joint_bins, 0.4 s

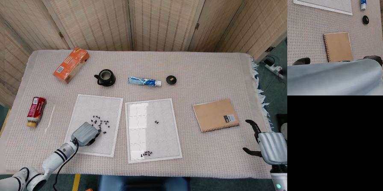R joints 2 -67 5 -88 -88 86 -5, 332 -424 196, 49 42 -77, 85 -5 52, 103, tips -17 69 145, -20 159 147, -29 79 93, -42 84 75, -56 85 63. L joints -37 -85 6 -71 88 52 9, 372 239 6, -14 -28 -95, 82 -57 5, 10, tips 5 99 111, 25 114 141, 24 81 82, 39 86 72, 57 83 68. Camera 208 -20 875, 42 1 -91, -2 -100 -2

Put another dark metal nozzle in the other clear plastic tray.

128 128 128 128 128 128 128 255 128 128 128 128 128 128 128 128 128 128 128 128 128 128 128 100 141 152 155 188 153 64 0 128 128 128 128 128 128 128 128 128 128 128 128 128 128 128
